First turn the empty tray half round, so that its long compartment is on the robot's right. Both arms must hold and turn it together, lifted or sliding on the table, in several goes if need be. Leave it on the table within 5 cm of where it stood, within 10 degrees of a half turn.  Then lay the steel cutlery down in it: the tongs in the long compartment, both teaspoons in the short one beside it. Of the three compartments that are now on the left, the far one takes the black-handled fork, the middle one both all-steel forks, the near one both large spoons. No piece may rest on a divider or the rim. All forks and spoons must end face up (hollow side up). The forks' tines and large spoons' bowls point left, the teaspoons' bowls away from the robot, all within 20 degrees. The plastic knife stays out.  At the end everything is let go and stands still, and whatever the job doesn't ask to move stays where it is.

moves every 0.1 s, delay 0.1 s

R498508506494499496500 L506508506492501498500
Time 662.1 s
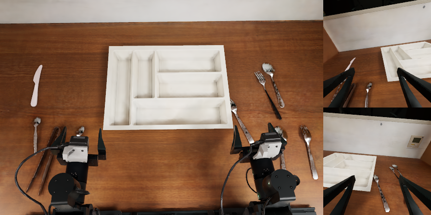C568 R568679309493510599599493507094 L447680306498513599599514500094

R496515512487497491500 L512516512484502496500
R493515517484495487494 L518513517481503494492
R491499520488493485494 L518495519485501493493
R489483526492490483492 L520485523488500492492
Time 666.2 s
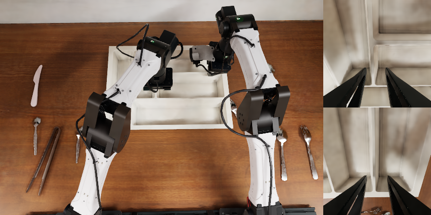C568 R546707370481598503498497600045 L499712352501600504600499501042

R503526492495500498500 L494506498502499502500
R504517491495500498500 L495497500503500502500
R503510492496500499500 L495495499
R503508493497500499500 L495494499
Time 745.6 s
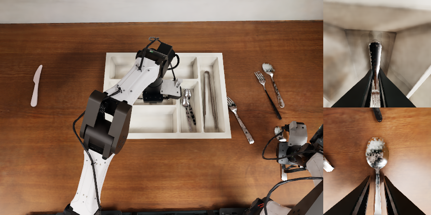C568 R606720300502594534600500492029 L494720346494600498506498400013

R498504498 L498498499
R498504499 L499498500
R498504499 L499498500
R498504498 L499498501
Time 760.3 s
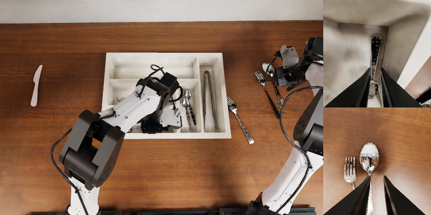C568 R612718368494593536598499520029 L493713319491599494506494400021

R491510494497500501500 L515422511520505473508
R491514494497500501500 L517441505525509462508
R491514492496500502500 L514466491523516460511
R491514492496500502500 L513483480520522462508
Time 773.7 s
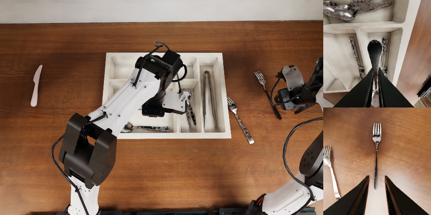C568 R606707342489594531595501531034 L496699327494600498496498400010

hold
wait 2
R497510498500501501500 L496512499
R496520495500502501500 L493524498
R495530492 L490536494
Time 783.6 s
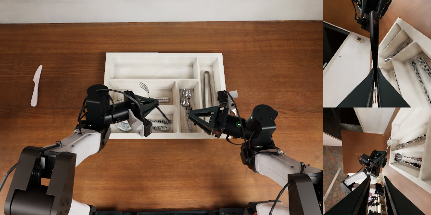C568 R526677315406510534513599506029 L499689334585533541495582443006

R544517504523521469505 L485502559475465524494
R546523505520518463500 L484506560477466528494
R549524507518515458500 L482514560477467532494
R553520510517509452500 L481515556480471534494
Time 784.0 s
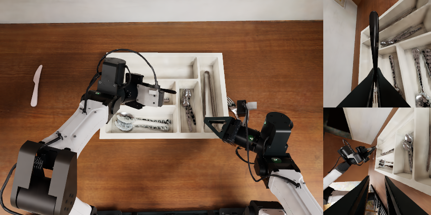C568 R539686312422535551545589508033 L497694349555572542495553416006

R557513514517504448500 L481511553485474534494
R559512514513496446505 L484506549491479532494
R560515511507491445505 L486505546494483530494
R559519510500483447500 L489507542497487526494
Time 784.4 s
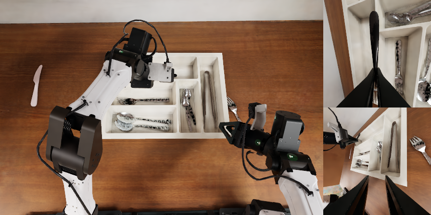C568 R554691312447566554582556512038 L493699362516594530498530405006

R559523507494478449500 L491508540499490522494
R557531507491475453500 L495500535503492515494
R555537507490473457500 L499491533507495509494
R542535505493480468500 L501487523508497505494
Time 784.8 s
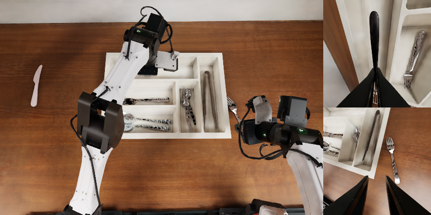C568 R569699314473589536594517530038 L491703372497596527500527404006

R531530505496487479500 L501488513506499503494
R519517504499493488500 L501494505503500502494
R512513498497497494500 L502498503
R508510495497499497500 L502500502
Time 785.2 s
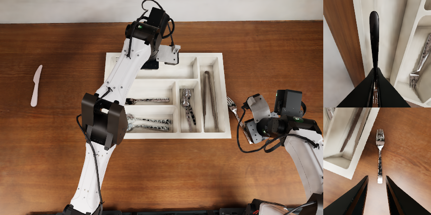C568 R575705316485593533591500541038 L491700375495595531501531405006

R506509496497501499500 L502499502
R505509495497501500500 L502499501
R505509495496502500500 L501499501
R504509495496501500500
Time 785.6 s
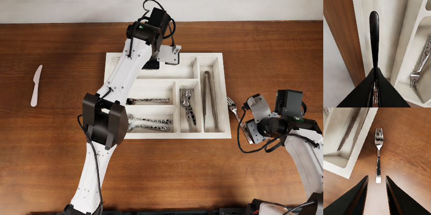C568 R576705316486593533591499541038 L492700375494595531501531405006

R502507496497501500500
R501504497
R500503497
R500502497
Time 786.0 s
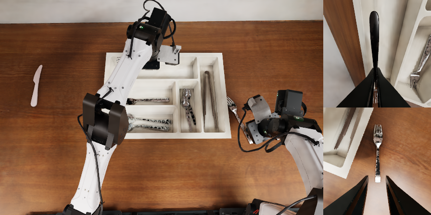C568 R577707316486594531591500541038 L491700375494595531501531405006

R500502498
hold
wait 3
R501514497 L498514499497500501494
R502528494499501501500 L496529498494500501494
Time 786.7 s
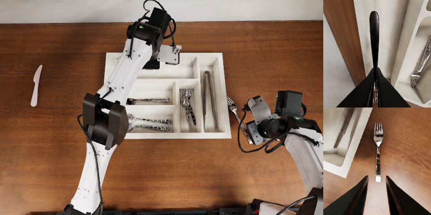C568 R577708316486594532591500540038 L492700376494595532501532405006

R501535492 L495543497491500501494
R500534494 L494552496489500501494
R499523499 L494547496489500500494
R499515500501499500500 L497537498491500499494
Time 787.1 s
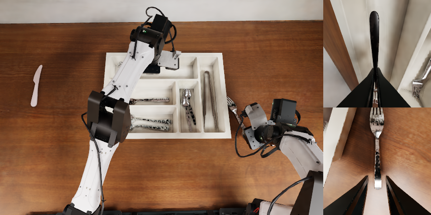C568 R578720314486595530592501539038 L492714374491597523500523403006

R498506502 L498520503496500498494
R498503500 L497508506500500497494
R498503497 L497501506501500497494
R498503497 L495500503
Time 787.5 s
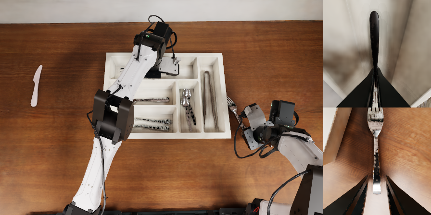C568 R578720315487594532592500539038 L493719375492597522499522402006

R498503497 L494501500
R498504497 L494501500
R498503497 L494501500
R498503497 L494500500
R498503497 L495500500
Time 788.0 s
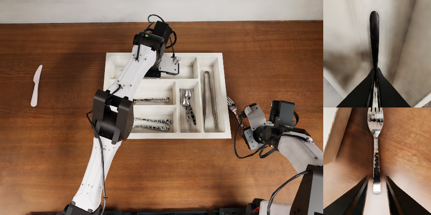C568 R578720315487594532592500539038 L492719376493597521499521402006

R498503497 L497500499
R498504497
R498503497
R498503497
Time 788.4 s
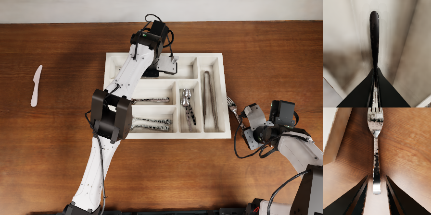C568 R578720315487594532592500539038 L491719376494598520500520402006

R498503497
R498503497498499501477 L500500499500500500514
R498503497498499501477 L500500499500500500509
R499503498499500500489 L500500499500500500506
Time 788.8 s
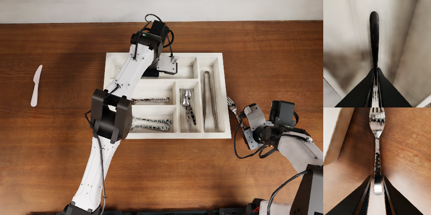C568 R577720315484593532592502540016 L491719376494598521500521402016

R501503498
R501503497
R501503497
R501503497
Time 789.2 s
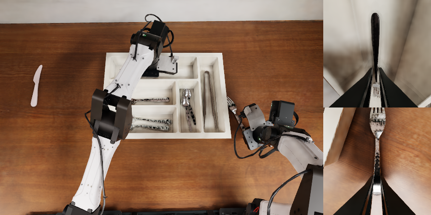C568 R577720315484593532592502540016 L491719376494598521500521402015

R501503497498500499483
R501503497498500499483
R501503497499500499485
R501503497499500499485
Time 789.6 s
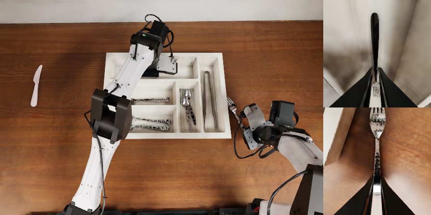C568 R577720315484593532592502540015 L491719376494598521500521402015

R501503497498500499485
R501483498500500499490 L500476502504500499500
R502463500501500498490 L501453504508500497500
R497437504506503502490 L502431505513500495500
R494417517515507505490 L503412507518500493500
R479419527524515517490 L505419503519502489500
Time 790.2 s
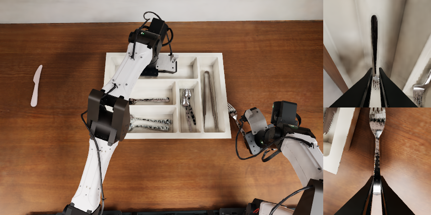C568 R576710309484595526592505538015 L491708375496597526500526403015

R463431526527521530490 L505437497518503487500
R449449518522521543490 L506463485513506485507
R441465506514519551490 L505480479511509483507
R435473499505512557490 L505484474512512481509
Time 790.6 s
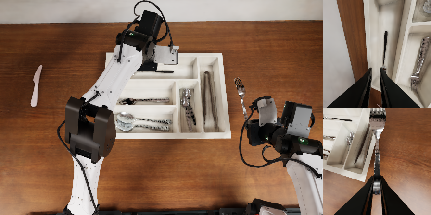C568 R567695316469576558595523522015 L493694372512589543502543410021

R434472497500507560490 L506481471514514479506
R433471496494500561490 L510476466517518476510
R432471493488494561490 L513475462520522474508
R435474491481488557490 L515478456523527474512
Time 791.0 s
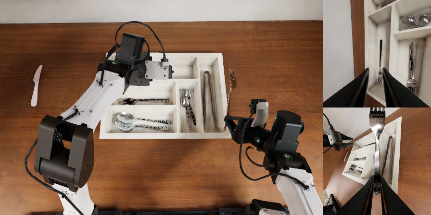C568 R549689320438544565570567522015 L494691361540573556502560420033

R438479487475482552490 L517482451525530475509
R442480486471477545490 L518485446527533478513
R444480485469473540490 L518486444528535480509
R443478485469469533490 L518484444530537483512
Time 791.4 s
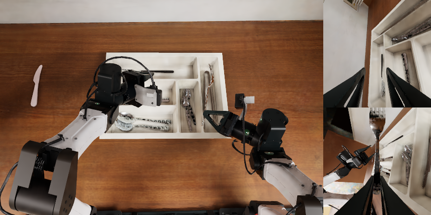C568 R531684320413516546527594519015 L497688346571539558500583444050

R441474485469467527490 L517483444531537486509
R447475488478474518490 L517482443533537490513
R455478490486482511490 L517487443533537493509
R464486492492490505490 L524494458524529497506
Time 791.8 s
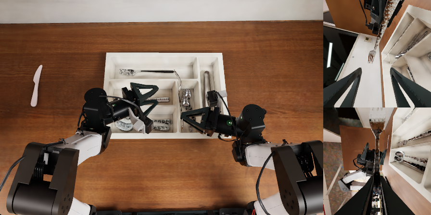C568 R514681315402503518503600501015 L501679330592506538500599484066

R468488497498495503490 L530497473516521499500
R478486503502499503490 L522497488509512499500
R487486508504501503490 L514499496505507500500
R493485511504501502490 L506499502502503500500
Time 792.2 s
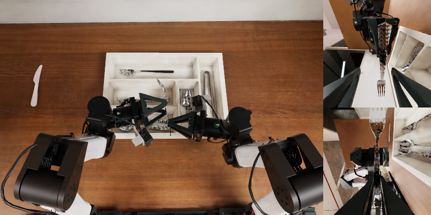C568 R508681311401502513502600496015 L507679322597501523499600497068

R494486510504501502490 L505498504
R494485509504500502490 L505498505
R494484508505500502490 L505498505
R495487506504500502490 L504497505
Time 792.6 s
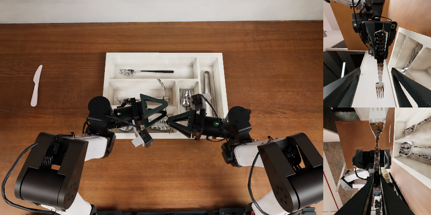C568 R507680313401501514501600497015 L507679322598501522499600497068

R497492503 L503497504
R499494501 L502498503
R499496500 L501499502
R500497500
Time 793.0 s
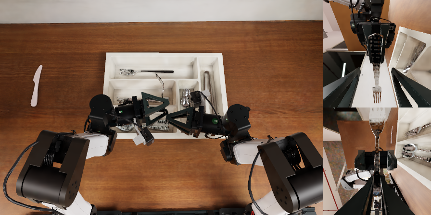C568 R506679314401500514500600498015 L508678323598501521500600499068

R500497500
R500497500
R500498500
R500498500
R500498500
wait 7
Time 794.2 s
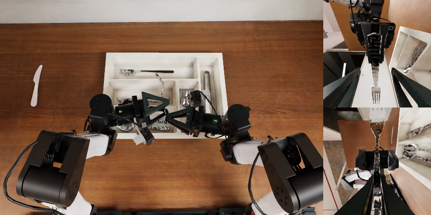C568 R506678314401500514500600499015 L508678323598501521500600499068

hold
L500500500500499500460
L500500500500499500460
L500500500500500500460
L500500500500500500470
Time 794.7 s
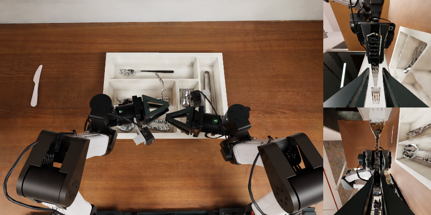C568 R506678314401500514500600499015 L508678323598501521500600499017

L500500500500500500483
L499501500500500500488
L500500500500500500488
L500501500499500500488
R500500499500500500515
R500500500500500500515
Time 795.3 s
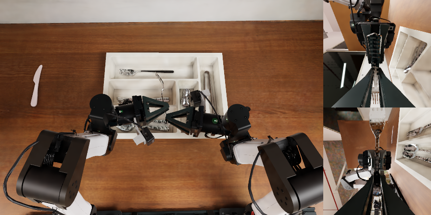C568 R506678314401500514500600499017 L508678323598501521500600499012

R500500500500500500512
hold
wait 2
R518498502501500500500 L486497500494496500490
R535494506503501500500 L473495500489492501490
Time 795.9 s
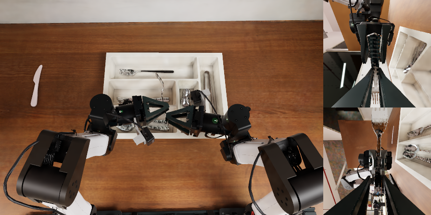C568 R507677314401500514500600500029 L508679323598502521499600495012

R552492504510510496500 L473495506479486503490
R560492499515518492500 L478497512473481505490
R556498491519522487500 L485501517471479508490
R550504492520523483500 L487500525472477511490
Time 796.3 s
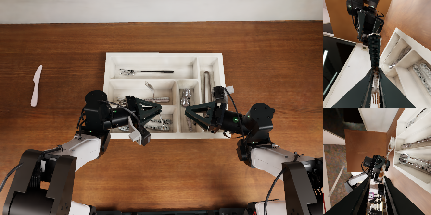C568 R525672317405503532506599508029 L502684324593521531494590457012

R547509495520524478500 L487498531474476515490
R549511499520525475500 L488499531474476518490
R553514501518525468500 L488501531474477523490
R557518503515525464500 L487503533473477526490
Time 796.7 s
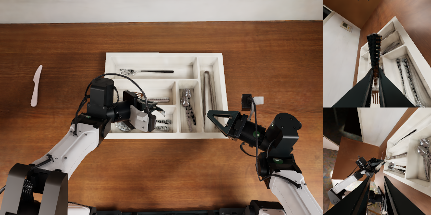C568 R540673314419518555530594514029 L498689330576555534490562422012

R564514506514522455500 L487508535474478530490
R570505510513519449500 L485514533474480533490
R574503510508512443500 L485513532478483535490
R576505508501508441500 L485510532482485535490
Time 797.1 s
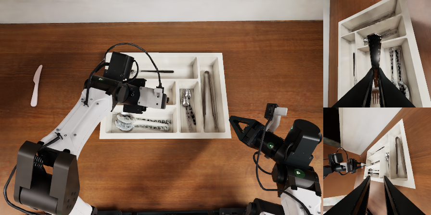C568 R559677313448546572569572504029 L495694336544588516489523403012

R577506506494501441500 L487509531486489533490
R579509502487496442500 L488509529489492532490
R570506500485493449500 L490511529492494528490
R561502498485491456500 L493512529495496524490
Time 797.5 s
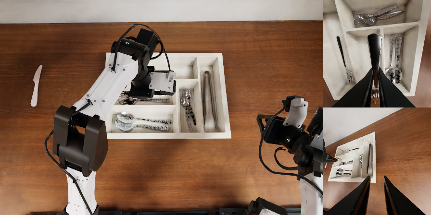C568 R581677314481574565597526499029 L492698343509600497493498400012

R541502497489493471500 L497506530500497516490
R526504497493495483500 L500500529505498510490
R513507496495498492500 L500495520506499505490
R508507497496499497500 L500495511504499502490
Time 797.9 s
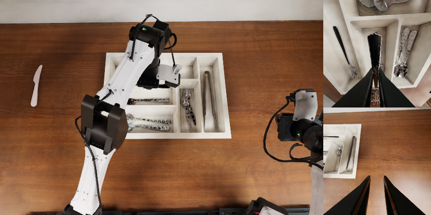C568 R590676314496580559600501504029 L492700351495600497495497400012

R506507498496500499500 L499498504
R504506499497500500500 L500501502
R503505499 L500502501
R502502499 L500502501
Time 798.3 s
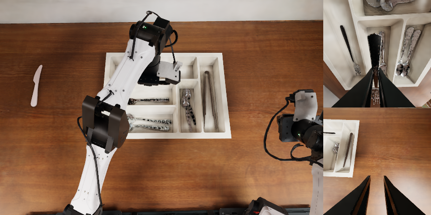C568 R591677313497582558600500505029 L492699352494600499496498400012

hold
hold
hold
hold
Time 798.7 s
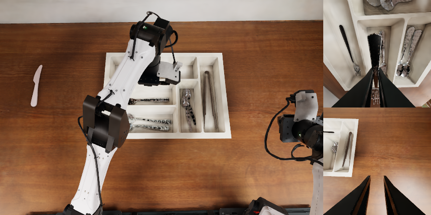C568 R591678313497582557600500504029 L492699352494600499496498400012

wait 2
L498509499
L495518498501501499490
L493531493
L490528491499501501490
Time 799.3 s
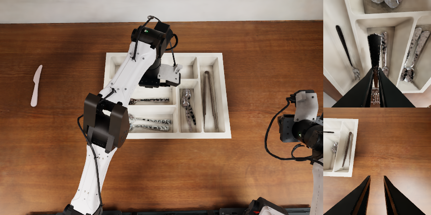C568 R591678313497582557600500504029 L492710352493600497496497400012

L492518494
L494513498
L494506500
L495501501
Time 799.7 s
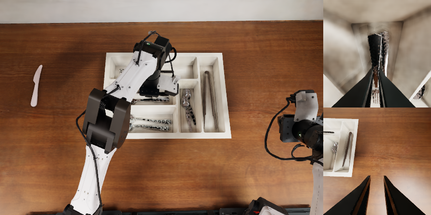C568 R591678313497582557600500504029 L491720351493600496496496400012

L495495501
L495495500
L495495499
L495495499
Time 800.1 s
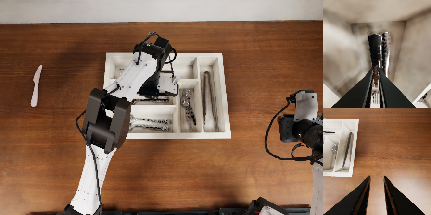C568 R591678313497582557600501505029 L492720351493600497496497400012

L494495500
L494495500
L496495499
L497495499
L497495500
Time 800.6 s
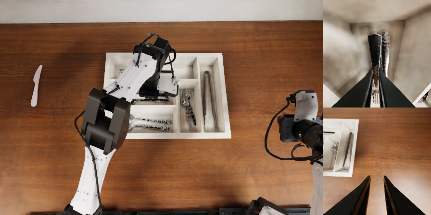C568 R591678313497582557600501505029 L491720351493600498494497400012

L498496501
L498496501
L499496501
L500496501
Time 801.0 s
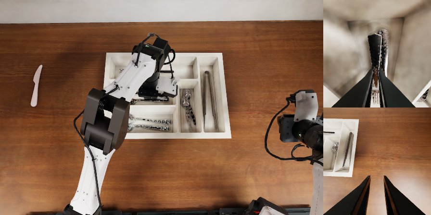C568 R591678313497582557600501505029 L491720351493600498494497400012

L500497501
hold
hold
hold
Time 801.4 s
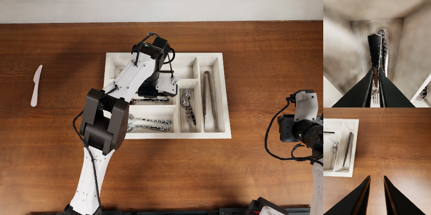C568 R591678313497582557600501505029 L491719351493600498494498400012

L500500500500499500514
L500500500500499500509
L500500500500499500507
hold
hold
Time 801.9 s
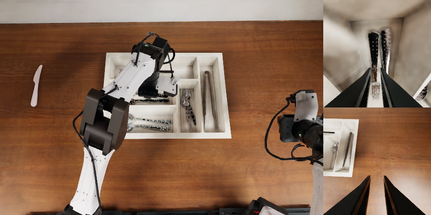C568 R591678313497582557600501505029 L491719351493600498494498400021

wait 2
L501481501
L501462502
L501437506505497497500
L501423509510494495500
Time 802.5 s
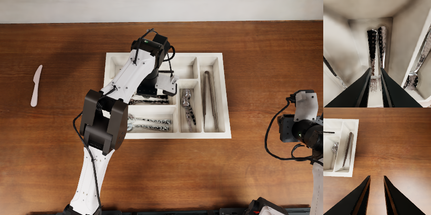C568 R591678313497582557600501505029 L490709349492600495495495400021

L491433498513486493500
L484448492516478491500
L473469476513470490500
L467486467509464489500
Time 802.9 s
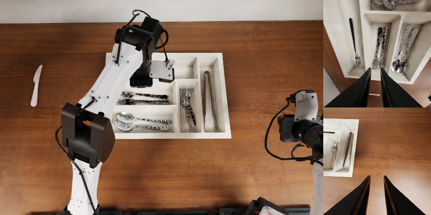C568 R591678313497582557600501505029 L484687347500599514513514402021

L464496460507460487500
L462497458508457486500
L460493457509454483504
L459491457511452482500
